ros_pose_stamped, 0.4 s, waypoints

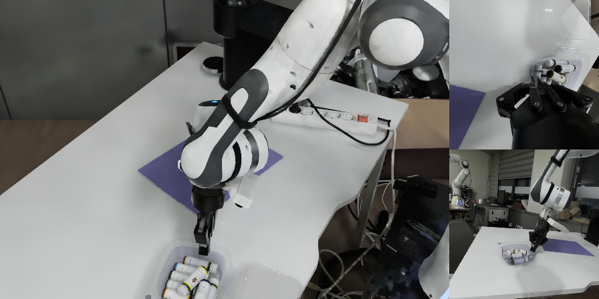R 509 163 46, -10 33 -94, -29 89 35, 10. Camera 112 762 962, 38 -66 -65, -87 -50 0
pose: {position: {x: 0.5092, y: 0.1631, z: 0.0456}, orientation: {x: 0.153, y: -0.972, z: -0.175, w: 0.023}}
gripper: {position: 0.0097}

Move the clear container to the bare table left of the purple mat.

pose: {position: {x: 0.5087, y: 0.1624, z: 0.0451}, orientation: {x: 0.153, y: -0.972, z: -0.175, w: 0.025}}
gripper: {position: 0.0454}
